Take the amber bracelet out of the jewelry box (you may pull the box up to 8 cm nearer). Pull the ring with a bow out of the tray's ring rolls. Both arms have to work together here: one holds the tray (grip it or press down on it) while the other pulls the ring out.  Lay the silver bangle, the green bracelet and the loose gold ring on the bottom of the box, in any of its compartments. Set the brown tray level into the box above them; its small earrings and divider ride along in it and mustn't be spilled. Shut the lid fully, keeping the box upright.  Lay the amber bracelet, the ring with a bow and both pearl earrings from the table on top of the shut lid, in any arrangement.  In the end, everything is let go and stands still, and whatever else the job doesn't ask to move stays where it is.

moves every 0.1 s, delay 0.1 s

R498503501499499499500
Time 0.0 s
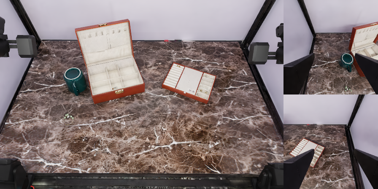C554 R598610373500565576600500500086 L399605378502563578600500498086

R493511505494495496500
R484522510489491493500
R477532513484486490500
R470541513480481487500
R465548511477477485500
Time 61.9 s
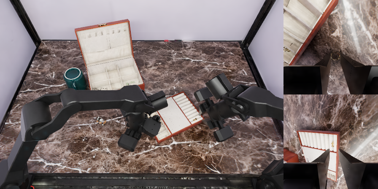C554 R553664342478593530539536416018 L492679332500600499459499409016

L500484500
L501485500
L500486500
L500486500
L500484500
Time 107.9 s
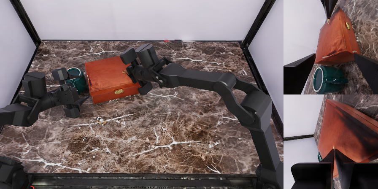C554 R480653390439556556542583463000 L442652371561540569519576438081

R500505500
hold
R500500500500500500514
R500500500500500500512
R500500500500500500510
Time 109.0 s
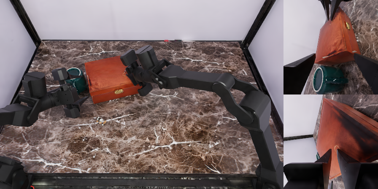C554 R480654390439556556542583463011 L442652371561540569519576438081

R505497496
R504496496
R503497496
R504499497
R503498497
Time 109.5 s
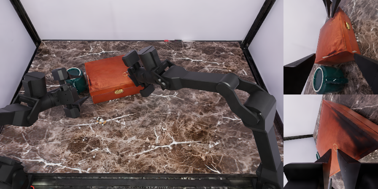C554 R482653388439556556542583463011 L442652371561540569519576438081

R503498498
R503497498
R504499497
R503498497
R503498496
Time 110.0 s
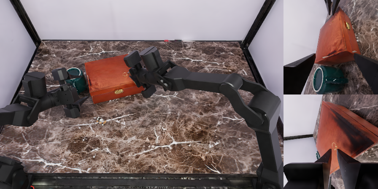C554 R484652386439556556542583463011 L442652371561540569519576438081

R503498497
R503498497
R503498497
R503498498
R502499499
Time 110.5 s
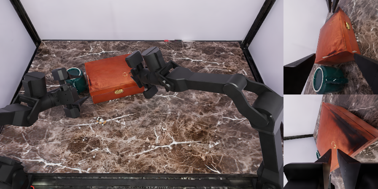C554 R485651385439556556542583463011 L442652371561540569519576438081

hold
hold
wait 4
R503497497
R512490489
R523483479
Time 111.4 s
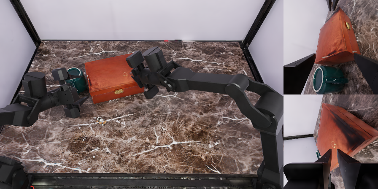C554 R487649383439556556542583463011 L442652371561540569519576438081

R534479470
R540480464
R543485462
R540491464499500499500
R533496471
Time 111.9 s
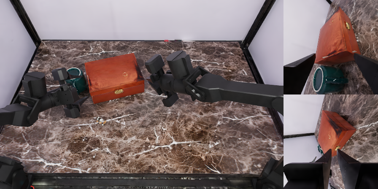C554 R506640366439556556542583463011 L442652371561540569519576438081

R521498482
R509499492
R501499498
R500500500
hold
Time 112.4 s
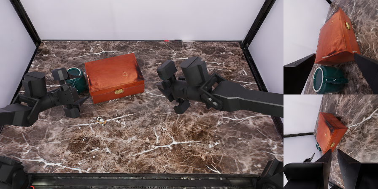C554 R511639361439556556542583463011 L442652371561540569519576438081

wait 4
L499501497496496499500
L497504493492492499500
L498508490488489498500
L500509489486488497500
L502510488485488497500
L503509489486488498500
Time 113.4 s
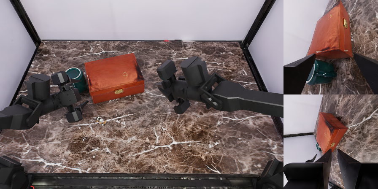C554 R511639361439556556542583463011 L441656366550553569533562429081

L503506493491492499500
L503506494491493499500
L504507493489491498500
L504507493491492498500
L503508493491492499500
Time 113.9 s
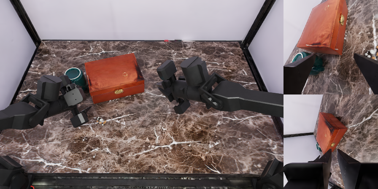C554 R511639361439556556542583463011 L443659362540564566546548425081

L506508492489492499500
L505507493490493499500
L505508493490493499500
L506509492489491499500
L506507493490492499500
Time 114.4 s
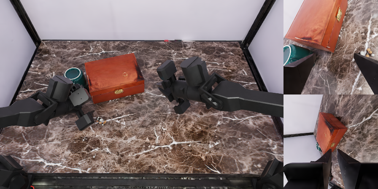C554 R511639361439556556542583463011 L446663358533574558556535425081

L506507493490493499500
L506508492489492500500
L506508492490493500500
L506508493490493500500
L506509493490493500500
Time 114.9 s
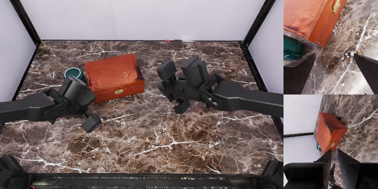C554 R511639361439556556542583463011 L448666355526584549565523427081

L507508492490492500500
L506507493491493500500
L505507494491494500500
L505506494492495500500
L505505495493496500500
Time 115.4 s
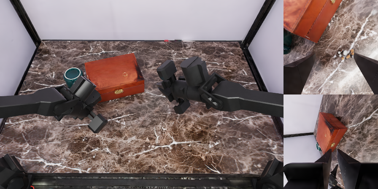C554 R511639361439556556542583463011 L451670351520590539573513433081

L504504497495497500500
L503504497496497500500
L503504496496497500500
L503504496495497501500
L503503497495497501500
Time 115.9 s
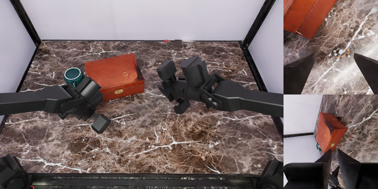C554 R511639361439556556542583463011 L452672349517593532577508437081

L503502497496497500500
L503503497496497500500
L503503497496497500500
L502502498497498500500
L502503498497498500500
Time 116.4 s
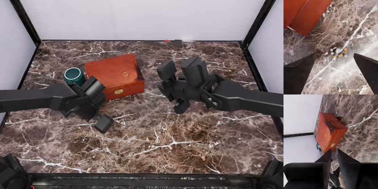C554 R511639361439556556542583463011 L453673347515595526580504440081

L503503498497498500500
L503503497496498500500
L503503497496498500500
L503503497496497501500
L502503497496497501500
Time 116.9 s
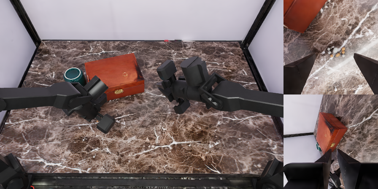C554 R511639361439556556542583463011 L455675346513597521583501444081

L502501498497498500500
hold
hold
hold
hold
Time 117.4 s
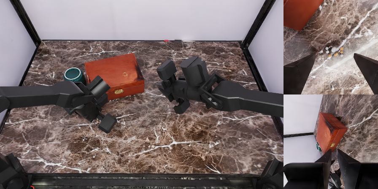C554 R511639361439556556542583463011 L455675346512597519583500445081

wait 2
L501502502500501500495
L503503503500501500495
L502506503500501500492
L502506502500501500492
L500508500500500500492
L500507500500500500495
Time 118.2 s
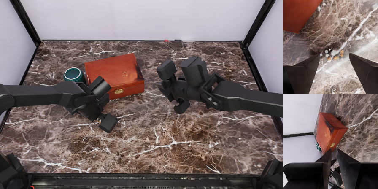C554 R511639361439556556542583463011 L456677347513597519583500444065

L500505500500500500492
L500502500
L500500500500500500492
L499501500500500500492
L500500500500500500492
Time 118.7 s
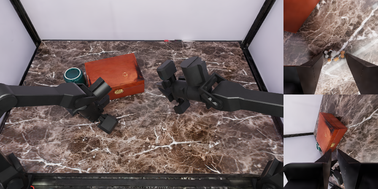C554 R511639361439556556542583463011 L456678347513597519583500444046

L500500499500500500495
L500500500500500500492
L499501500500500501492
L500500500500500500495
L500500500500500500492
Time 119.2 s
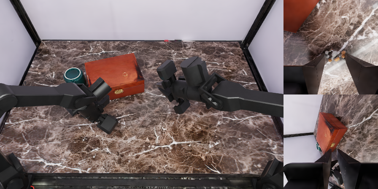C554 R511639361439556556542583463011 L456679347513597519583500444039

L500501499500500500495
L500500500500500500495
L500494500500500500506
L500488500
L499485500
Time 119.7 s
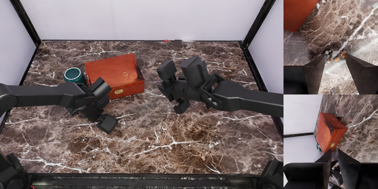C554 R511639361439556556542583463011 L456677346513597518583500444038

L500486501
L501486500
L501485500
L500484501
L500486501
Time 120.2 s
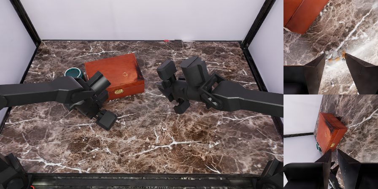C554 R511639361439556556542583463011 L456670347513597518583500444038

L501492500
L501497500
hold
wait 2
L501498503
L502493511500498500500
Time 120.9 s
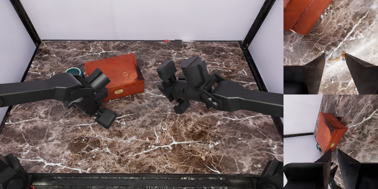C554 R511639361439556556542583463011 L456667347513597519583500444038

L503486521500496500500
L504479530500494500500
L502475537501493500500
L500472541501492500500
L497471543500492500500
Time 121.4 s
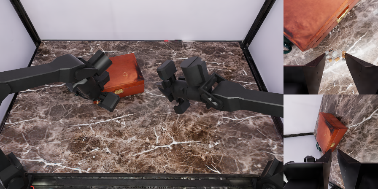C554 R511639361439556556542583463011 L458657362511597520588500452038

L493472542500492500500
L490474538500492500500
L489477533500493500500
L489482527500494500500
L491487520500495500500
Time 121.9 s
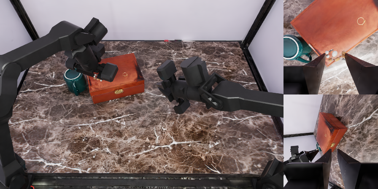C554 R511639361439556556542583463011 L454645381508597521594500465038

L494492511
L497496505
hold
hold
hold
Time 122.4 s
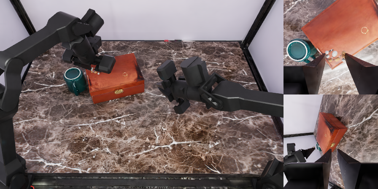C554 R511639361439556556542583463011 L452643384508597522594500467038

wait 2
L500507500
L500512500
L500516500
L500515501
L500512500
L500511500
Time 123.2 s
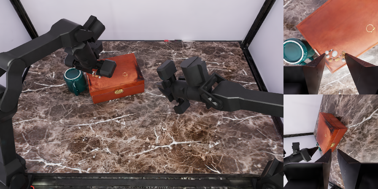C554 R511639361439556556542583463011 L452650384508597521594500467038

L500512500
L501512500
L500508500
L500507500
L500508501
